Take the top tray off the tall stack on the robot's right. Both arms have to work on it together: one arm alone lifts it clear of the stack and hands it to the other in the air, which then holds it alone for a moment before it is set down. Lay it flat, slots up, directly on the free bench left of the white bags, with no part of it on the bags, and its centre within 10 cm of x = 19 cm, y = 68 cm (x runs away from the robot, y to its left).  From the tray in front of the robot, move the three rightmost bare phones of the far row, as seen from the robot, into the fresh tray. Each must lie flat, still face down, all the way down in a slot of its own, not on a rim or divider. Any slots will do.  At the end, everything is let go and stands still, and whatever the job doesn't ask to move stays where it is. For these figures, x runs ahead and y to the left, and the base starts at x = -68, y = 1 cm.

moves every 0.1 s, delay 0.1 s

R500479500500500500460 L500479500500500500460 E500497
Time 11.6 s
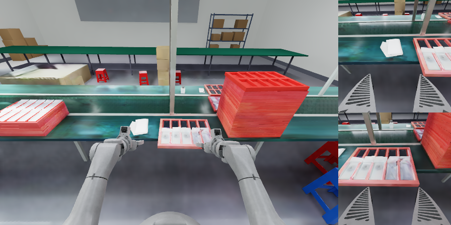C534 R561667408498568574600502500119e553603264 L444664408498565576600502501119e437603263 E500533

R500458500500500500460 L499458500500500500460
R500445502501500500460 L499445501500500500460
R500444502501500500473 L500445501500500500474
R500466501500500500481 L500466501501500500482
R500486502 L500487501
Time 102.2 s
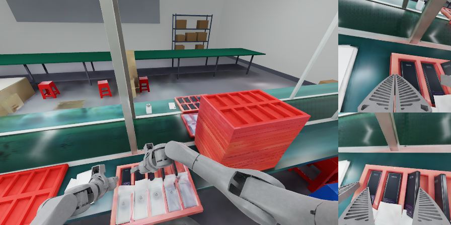C533 R463681373463585537590523538121e552591286 L427691365503575566595478520000e411590233 E500533

R486496492498499503500 L502510491
R489498493498499502500 L502510491
R492499494498499502500 L502510491
R493500494498499502500 L502510491
R493500494 L502510491
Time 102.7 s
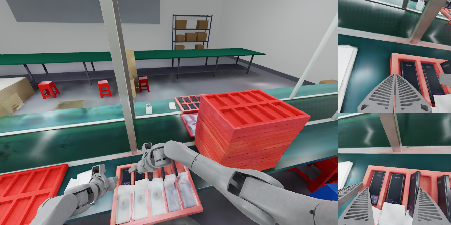C533 R461680373462585537589524538121e551591285 L427691365503575566595478520000e411590233 E500533

R493500494 L502510491
R494500494 L502510491
R494500494 L502510491
R492500494 L502510491
R490499494 L502510491
R489499493 L502510491
R490499493 L502510491
R491500494 L502510491
R492501494 L502510491
R493502495 L502510491
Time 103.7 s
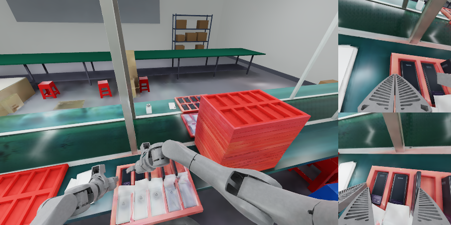C533 R458679371461584536589525538120e550591285 L427691365503575566595478520000e411590233 E500533

R494502496 L502510491
R494502496 L502510491
R495502496 L502510491
R494502496 L502510491
R493501496 L502510491
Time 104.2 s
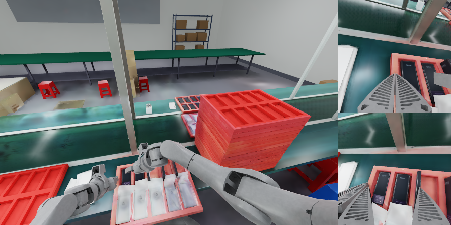C533 R457679371461585536589525538120e548591285 L427691365503575566595478520000e411590233 E500533

R493501496 L502510491
R493501496 L502510491
R494500496 L502510491
R495498497 L502510491
R495494499499500499500 L502510491
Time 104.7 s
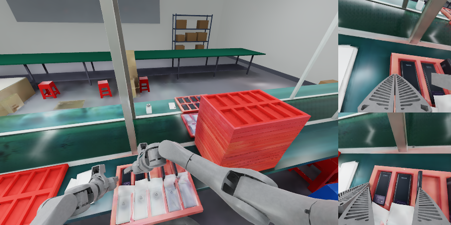C533 R455679370461585536589525538120e547590286 L427691365503575566595478520000e411590233 E500533

R494491501500500497500 L502510491
R494485503500500497500 L502510491
R498482502 L502510491
R499487502 L502510491
R497494501 L502510491
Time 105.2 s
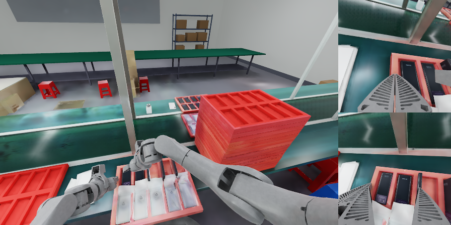C533 R454674370464586536590521538120e544589286 L427691365503575566595478520000e411590233 E500533

L502510491
L502510491
L502510491
L502510491
L502510491
L502510491
L502510491
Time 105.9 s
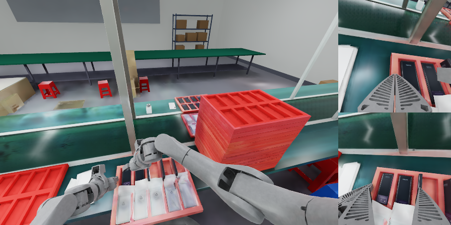C533 R454673370464586536590522538120e545589286 L427691365503575566595478520000e411590232 E500533

L502510491
L502510491
R513486496 L501495494497500500524
R525471492 L501480496497500500524
R536468485 L501464496498501500540
R540470479 L502454497500501500540
R526486485 L502472496500501500531
R509500492 L503493496499500500514
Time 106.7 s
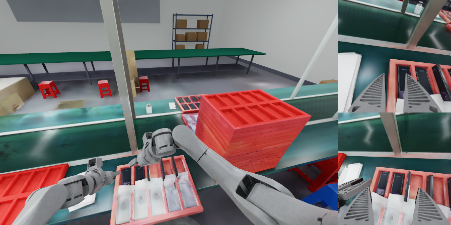C533 R467658366464586536590522538120e554593283 L427677364503576565596479520055e410589229 E500533

R501504496 L501502497
R500502498 L502501499
R500502498
R500502498 L502501499
R500502498
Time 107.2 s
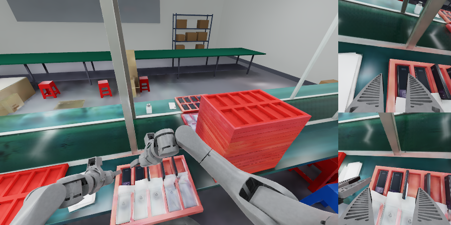C533 R468658365464586536590522538120e556594282 L427676363503577564596479521063e410589229 E500533

R500502499
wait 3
R517501514500501499500e507497508
R558496549499505500500e525489525
R606478589499510502500e546476544
R580480566500508501500e534481533
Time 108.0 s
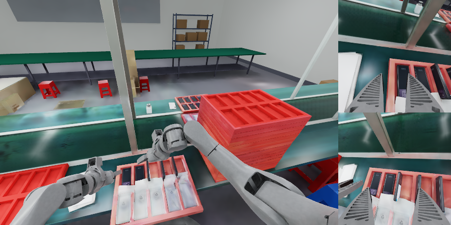C533 R482657376464586535591524534120e561592287 L427676363503577564596479521063e410589229 E500533

R587462566501508503500e538474532
R593442567501509508500e544467533
R575453555503509504500e532475524
R539470527502504503500e518485512
R515485511e509493506
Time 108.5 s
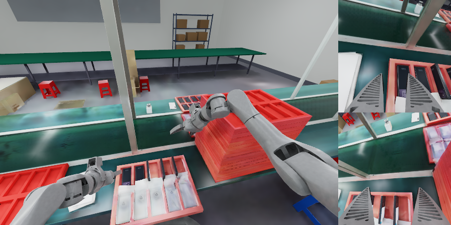C533 R520638405463583542593530522120e578580301 L427676363503577564596479521063e410589229 E500533

R511491509
R500498501
R499498501
R499498501
R499499501
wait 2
L521504506501500499500e511508504
L571505523504499495500e539526515
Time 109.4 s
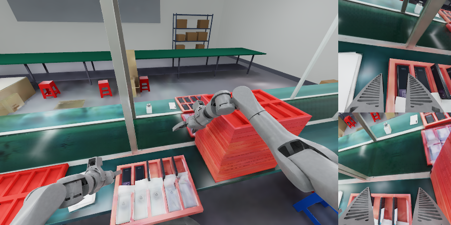C533 R523635407463582542593531521120e580578302 L429677363503577564596479521063e412590230 E500533

L615494541508498492500e564536525
L606481542508498492500e560528525
L552483526505498495500e531513514
L509493510
L497500502
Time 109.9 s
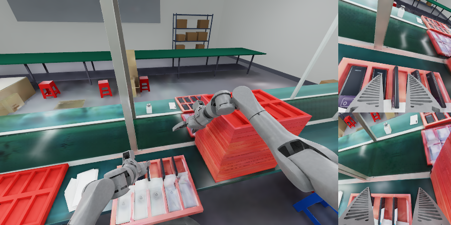C533 R523635407463582542593531521120e580578302 L466674376509571570593468520063e431600237 E500533

L497501501
L497501501
L497500501
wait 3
L502510501e501501502
L509532503e505502508
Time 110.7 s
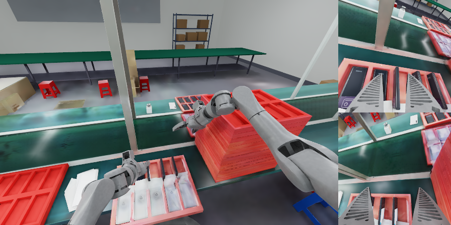C533 R523635407462582542593531521120e580578302 L465674376508571570593469520063e431600238 E500533

L517548502e509503513
L515540501e508503511
L507518501e504501506
L503504501
L502500501
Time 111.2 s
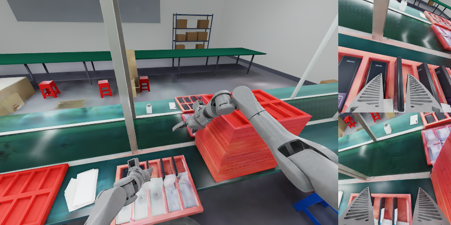C533 R523635407462582542593531521120e580578302 L469689377508571570593469521063e434601241 E500533

L502500500
L502500500
L502500500
hold
hold
L501500500500500500460
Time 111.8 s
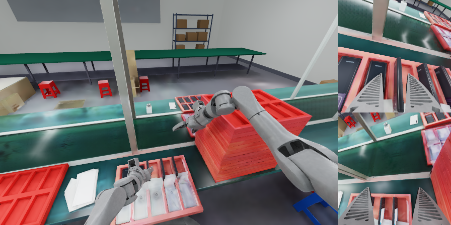C533 R523635407462582542593531521120e580578302 L469689377508571570593469520063e434601242 E500533

L501500500500500500460
L501500500500500500460
L500501500500500500481
L499501500500500500488
L499501500500500500488
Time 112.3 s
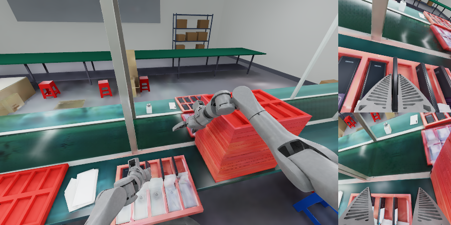C533 R523635407462582542593531521120e580578302 L470689377508570570593469520014e434601241 E500533

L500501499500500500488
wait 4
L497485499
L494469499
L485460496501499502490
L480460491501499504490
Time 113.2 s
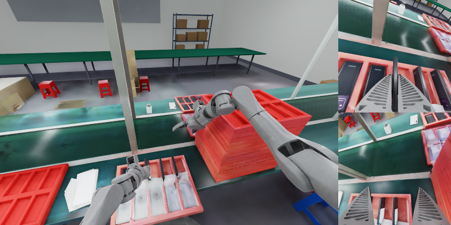C533 R523635407462582542593531521120e580578302 L468681377508570571593469520013e432600239 E500533

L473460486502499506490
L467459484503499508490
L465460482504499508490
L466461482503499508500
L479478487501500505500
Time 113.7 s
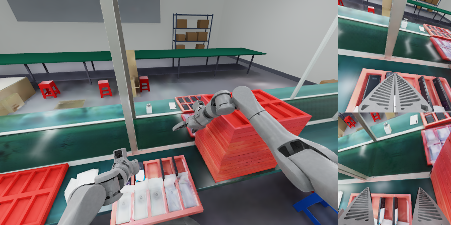C533 R523635407462582542593531521120e580578302 L453660371498566575596479521000e427598229 E500533

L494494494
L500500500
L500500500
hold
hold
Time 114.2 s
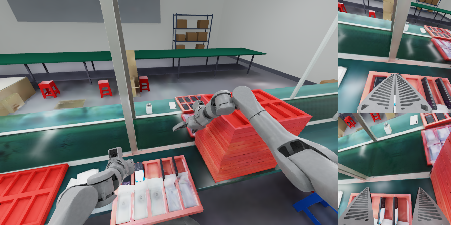C533 R523635407462582542593531521120e580578302 L450656369496566575596482520000e425596226 E500533

hold
L499500499500500500540
L499500500500500500540
L500500500500500500540
L500500500500500500540
L500500500500500500540
L500500501500500500530
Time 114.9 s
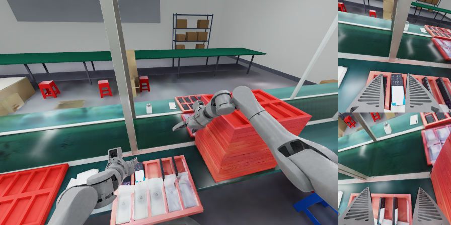C533 R523635407462582542593531521120e580578302 L450656369496566575596483520076e425596226 E500533

L500500501500500500514
L500500500500500500506
hold
hold
hold
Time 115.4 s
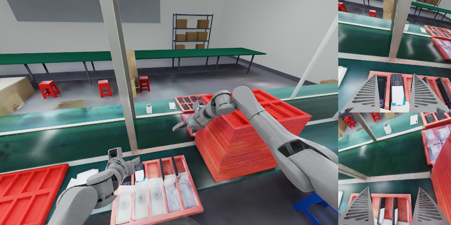C533 R523635407462582542593531521120e580578302 L450656369496566575596482520090e426597227 E500533

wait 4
L513506504499500498494
L526513509499500497494
L530515510499500496500
L526514511499500497494
L528515511498500497494
L527513511498500497500
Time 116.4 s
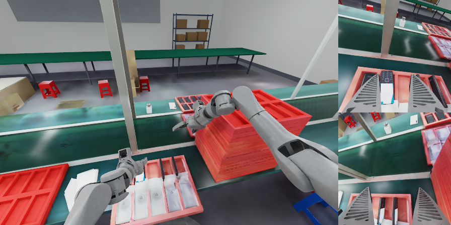C533 R523635407462582542593531521120e580578302 L462663372501568574595477520078e430599232 E500533

L527513512499500497494
L528514511499500497494
L527513510499500497500
L516507508
L513505507500501498494
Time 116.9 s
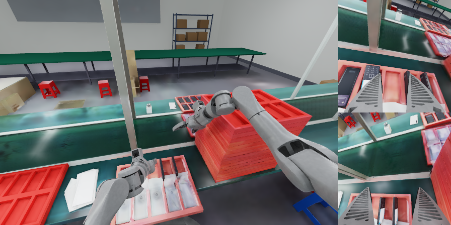C533 R523635407462582542593531521120e580578302 L475669377504570572594473521070e437601239 E500533

L514506506499501498494
L515506505
L514505504
L510504504500500499500
L507504503
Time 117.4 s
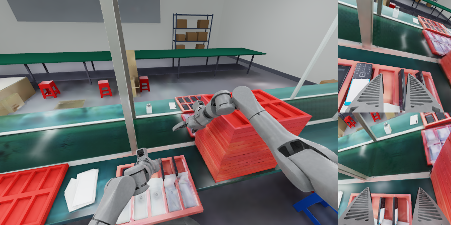C533 R523635407462582542593531521120e580578302 L481672379507570571593470520064e439602242 E500533

L506503503
L507502502
L506502502500500499500
L506502502
L506502503
